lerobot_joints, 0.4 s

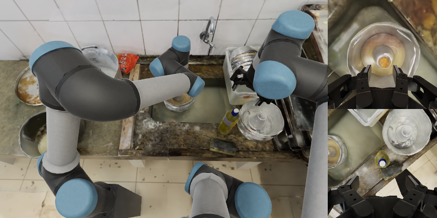R joints -205 -116 115 -89 -90 18, 334 -287 326, 1 -1 -100, -68 -73 0, 85. L joints -223 -58 94 -126 -90 -87, 561 -66 71, 1 -1 -100, 69 -72 1, 41. Camera -29 -19 885, 48 3 -88, 2 -100 -2
{"right_j1.pos": -204.7, "right_j2.pos": -116.5, "right_j3.pos": 115.1, "right_j4.pos": -89.4, "right_j5.pos": -90.1, "right_j6.pos": 18.0, "right_grip.pos": 100, "left_j1.pos": -223.3, "left_j2.pos": -58.1, "left_j3.pos": 93.6, "left_j4.pos": -125.8, "left_j5.pos": -90.1, "left_j6.pos": -87.2, "left_grip.pos": 48}

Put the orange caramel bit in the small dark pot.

{"right_j1.pos": -204.7, "right_j2.pos": -116.5, "right_j3.pos": 115.1, "right_j4.pos": -89.4, "right_j5.pos": -90.1, "right_j6.pos": 18.0, "right_grip.pos": 100, "left_j1.pos": -223.4, "left_j2.pos": -54.3, "left_j3.pos": 94.4, "left_j4.pos": -130.5, "left_j5.pos": -90.1, "left_j6.pos": -87.2, "left_grip.pos": 48}
